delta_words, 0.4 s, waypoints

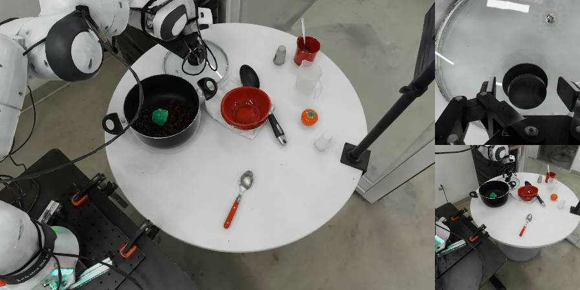R -94 899 810, 7 99 8, -78 1 62, 73. Camera 956, 0 89 45, 100 0 0

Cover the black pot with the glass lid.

R right 6 down 7 away 10 tipaway 1 tipright 1 close 8
